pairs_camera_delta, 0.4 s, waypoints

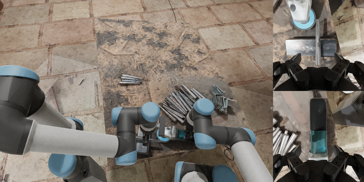R 274 219 920, -2 54 84, -13 83 -54, 84. L 50 234 889, -3 54 84, -13 83 -54, 85. Camera 1010, 3 -54 -84

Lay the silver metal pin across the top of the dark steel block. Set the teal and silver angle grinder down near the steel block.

R: position x=+0 y=-2 z=-1 rotation rx=+0.3 ry=+0.1 rz=+0.0 grip=+1 | L: position x=+0 y=+0 z=-1 rotation rx=+0.0 ry=+0.2 rz=-0.1 grip=+1
